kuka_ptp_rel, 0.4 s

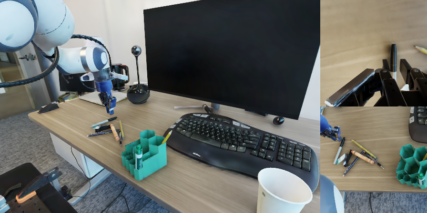R joints 15 67 23 -60 -30 123 -132, 692 368 48, 6 -2 -100, -13 -99 1, 24. Camera 258 -332 388, 70 60 -38, 64 -77 -4

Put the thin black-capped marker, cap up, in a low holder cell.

PTP_REL {A1 -0.20, A2 0.39, A3 0.25, A4 0.22, A5 0.02, A6 0.09, A7 -0.46}
GRIP(23.7)
